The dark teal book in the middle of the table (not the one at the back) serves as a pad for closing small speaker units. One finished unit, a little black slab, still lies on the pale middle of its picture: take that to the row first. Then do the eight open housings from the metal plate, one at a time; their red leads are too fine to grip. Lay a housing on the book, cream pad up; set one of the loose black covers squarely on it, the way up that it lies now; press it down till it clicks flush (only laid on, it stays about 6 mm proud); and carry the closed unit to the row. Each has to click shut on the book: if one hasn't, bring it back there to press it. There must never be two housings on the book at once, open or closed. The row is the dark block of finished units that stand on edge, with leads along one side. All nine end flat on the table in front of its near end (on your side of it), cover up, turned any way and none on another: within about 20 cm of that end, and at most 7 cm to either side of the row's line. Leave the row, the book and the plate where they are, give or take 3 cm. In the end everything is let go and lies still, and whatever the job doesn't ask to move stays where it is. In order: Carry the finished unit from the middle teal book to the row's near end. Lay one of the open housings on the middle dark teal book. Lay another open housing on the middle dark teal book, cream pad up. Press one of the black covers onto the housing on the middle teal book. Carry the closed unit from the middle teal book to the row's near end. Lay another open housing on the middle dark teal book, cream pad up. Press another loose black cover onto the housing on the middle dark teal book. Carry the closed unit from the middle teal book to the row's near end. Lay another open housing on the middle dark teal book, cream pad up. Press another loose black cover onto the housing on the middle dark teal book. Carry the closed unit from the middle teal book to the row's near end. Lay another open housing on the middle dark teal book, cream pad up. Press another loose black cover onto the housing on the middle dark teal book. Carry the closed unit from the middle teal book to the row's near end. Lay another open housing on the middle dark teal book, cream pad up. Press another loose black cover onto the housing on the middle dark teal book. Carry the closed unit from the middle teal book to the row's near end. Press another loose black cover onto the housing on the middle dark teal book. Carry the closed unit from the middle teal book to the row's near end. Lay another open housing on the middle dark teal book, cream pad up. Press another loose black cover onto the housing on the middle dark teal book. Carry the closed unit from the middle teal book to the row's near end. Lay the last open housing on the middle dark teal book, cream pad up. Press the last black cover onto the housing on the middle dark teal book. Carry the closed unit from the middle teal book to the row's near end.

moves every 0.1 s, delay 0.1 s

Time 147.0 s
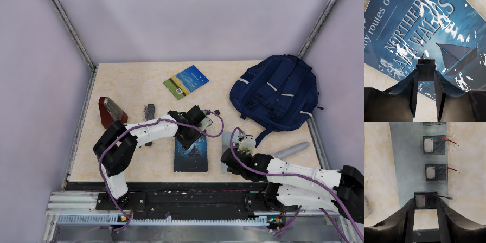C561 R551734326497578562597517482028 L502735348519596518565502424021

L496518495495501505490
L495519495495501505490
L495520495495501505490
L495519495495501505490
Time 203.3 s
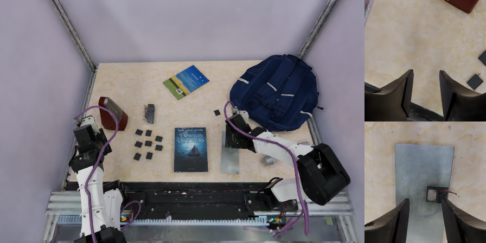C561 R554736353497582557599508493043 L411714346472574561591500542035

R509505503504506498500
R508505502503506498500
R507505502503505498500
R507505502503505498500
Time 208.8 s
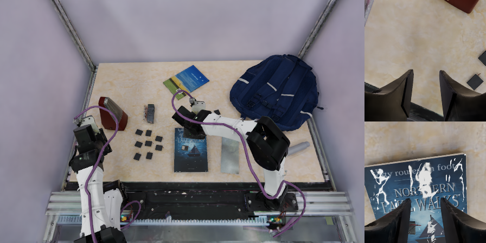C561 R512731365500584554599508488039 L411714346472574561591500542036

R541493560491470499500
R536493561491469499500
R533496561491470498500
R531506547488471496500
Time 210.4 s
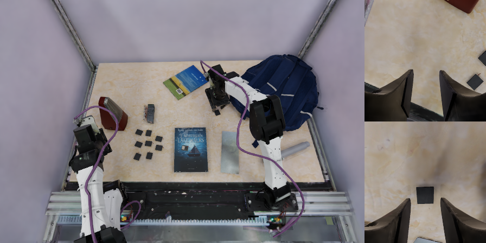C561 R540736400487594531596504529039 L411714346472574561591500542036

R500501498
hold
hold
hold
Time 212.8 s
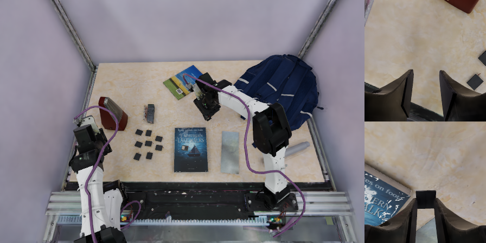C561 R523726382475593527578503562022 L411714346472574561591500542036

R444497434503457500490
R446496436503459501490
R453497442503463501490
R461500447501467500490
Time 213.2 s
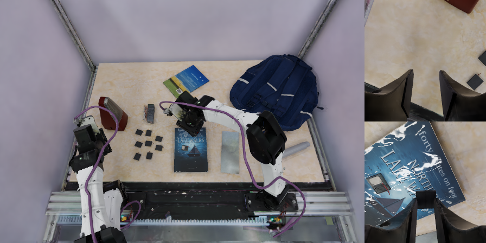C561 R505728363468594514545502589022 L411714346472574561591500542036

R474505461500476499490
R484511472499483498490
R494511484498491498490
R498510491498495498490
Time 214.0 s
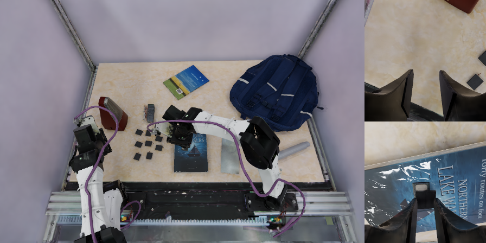C561 R495730352466594506521501598022 L411714346472574561591500542036

R499503494
R500503495
R500503495
R501503497
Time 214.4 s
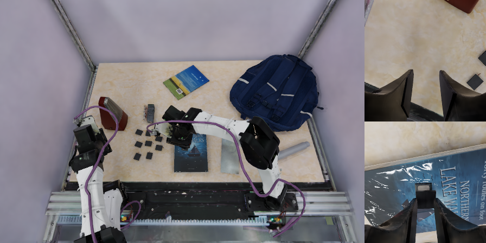C561 R495730352466594505519502598022 L411714346472574561591500542036

R502503498
R502503499
R502502499
hold
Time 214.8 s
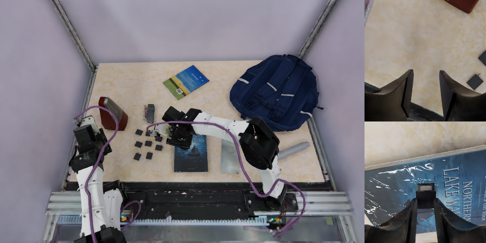C561 R495730351466594504519503598022 L411714346472574561591500542036

hold
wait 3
R501501501
R501503502500500499490
R502506502
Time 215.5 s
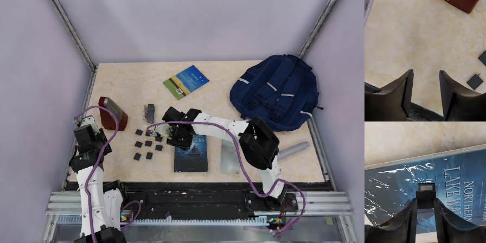C561 R495731351467594503519503598022 L411714346472574561591500542036

R501508502500500498490
R501509502499500498490
R501511502499501498490
R501509502499501498490
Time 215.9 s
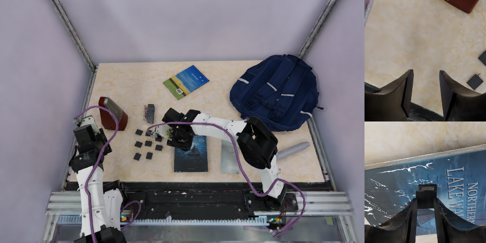C561 R496733350469595502519504598022 L411714346472574561591500542036

R501508502
R501510502499501498490
R501510502499500498490
R502514501499500497490
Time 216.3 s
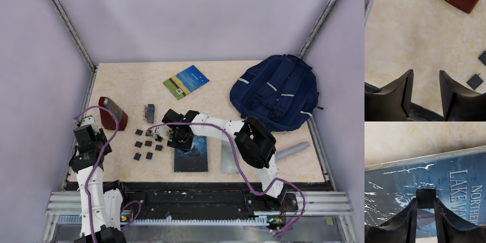C561 R496735350470595501519505598022 L411714346472574561591500542036

R503517501498500496490
R503519500498501496490
R504520500498501495490
R503516500498501496507
R502512501499501497500
R501505502500501499490
R499497504501501501490
R498488505503501503490
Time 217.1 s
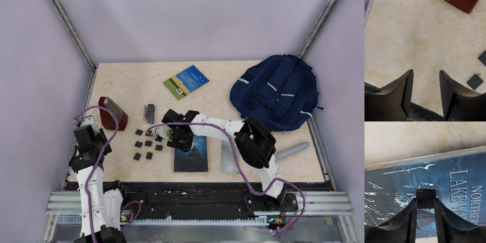C561 R496735350470595501519505598022 L411714346472574561591500542036

R496478506504501505490
R496479506504501505490
R496480506504501505490
R497481506504501505490
R497482506504501504490
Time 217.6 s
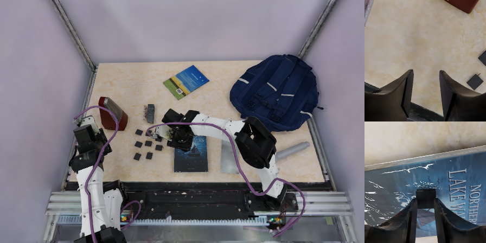C561 R496734350470595502519504598022 L411714346472574561591500542036

R497483505503501504490
R497483506503501504490
R497484505503501504490
R498488505503501503490
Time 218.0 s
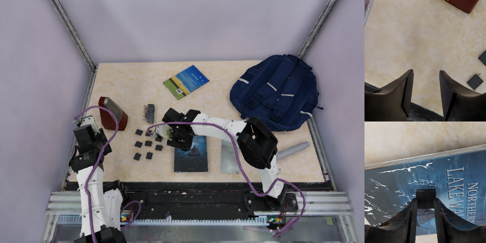C561 R496732350468595503519504598022 L411714346472574561591500542036

R499494504
R499500503
R500503502
R500503502
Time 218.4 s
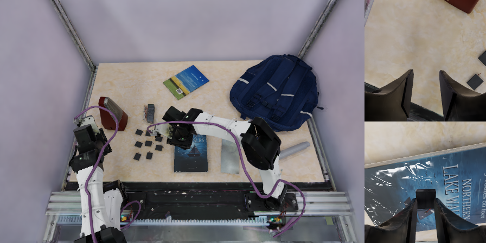C561 R495729351466594505519502598022 L411714346472574561591500542036

R499503502
R499503502
R499503502
R499502501
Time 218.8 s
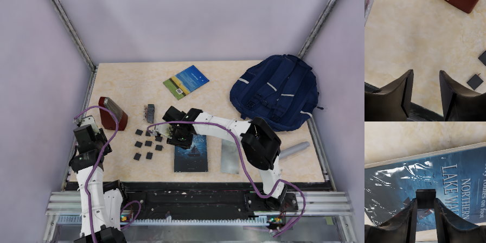C561 R495729351466594505519501598022 L411714346472574561591500542036

R500503501
R500503500
R500503500
R501503500
R501503500
R491501497
R480500493
R463499488499500501490
R449495482
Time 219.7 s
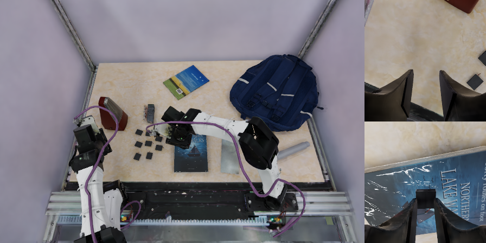C561 R493730352466594506520501598022 L411714346472574561591500542036

R442497475
R442501473498500499490
R451510474497500497490
R459516475496501494490
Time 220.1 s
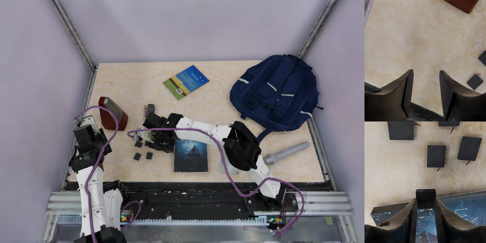C561 R473731347462593505517501599022 L411714346472574561591500542036

R476516480496501493490
R488513484497502493490
R501511487497501493490
R505509490498501494490
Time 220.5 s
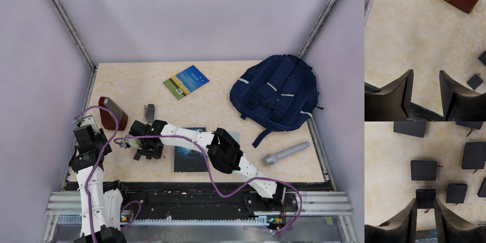C561 R464738343466594502517504598022 L411714346472574561591500542036

R504509491498500495490
R503509491498500496490
R502507492498500496515
R503508492498500496515
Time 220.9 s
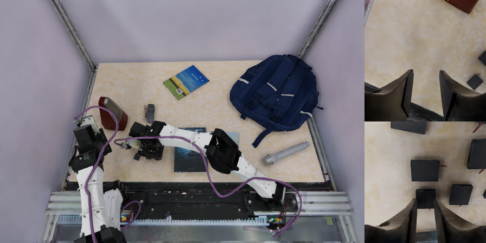C561 R465740343469595502518504598022 L411714346472574561591500542036

R502505492499500497513
R502499493
R501495493500500499500
R500490494
R512471495501502503500
R524451497501505506500
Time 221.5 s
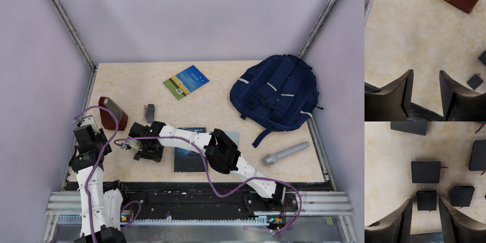C561 R465740343469595501518505598035 L411714346472574561591500542036

R548436500503511512500
R561421508505516519500
R569424515508520525500
R568434520510521527500
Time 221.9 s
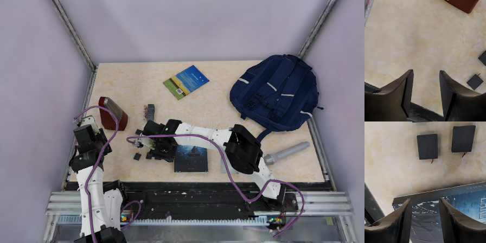C561 R483728339466594504526505596035 L411714346472574561591500542036

R552455517509518523500
R537471511507514518500
R513483508505508513500
R502492504503504508500
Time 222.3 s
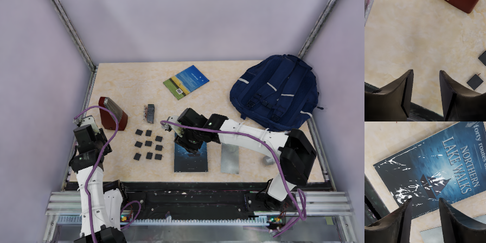C561 R502714343451585520543503590035 L411714346472574561591500542036

R496494502502502505500
R496494501501501504500
R498495500501501503500
R499496501
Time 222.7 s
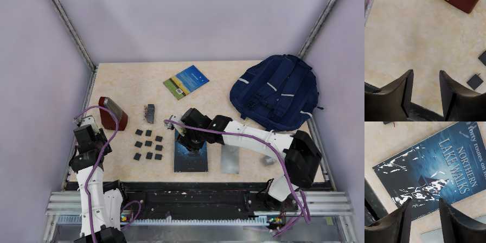C561 R502713344448583523544503590035 L411714346472574561591500542036

R499496500
R500496500
R500496499
R500497499
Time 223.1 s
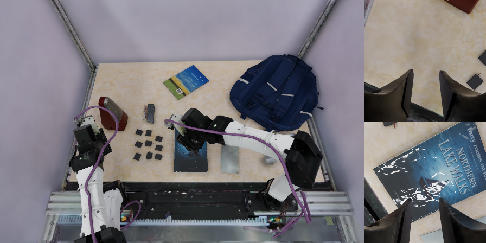C561 R502713344447582523545504589035 L411714346472574561591500542036

hold
hold
hold
hold
